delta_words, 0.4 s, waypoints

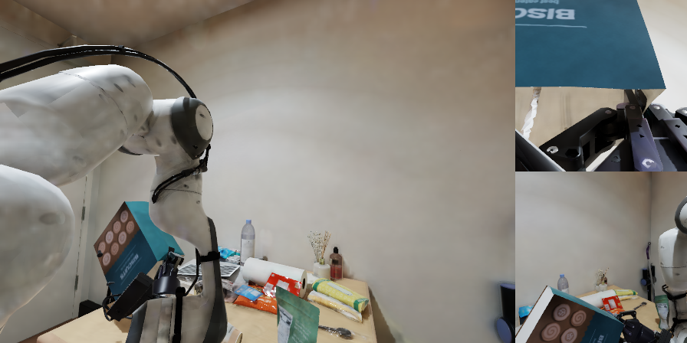R -274 214 686, -28 -51 81, 61 -75 -25, 5. Camera 450, 0 -8 100, 100 -3 0

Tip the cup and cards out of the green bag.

R left 1 tipaway 0 close 5
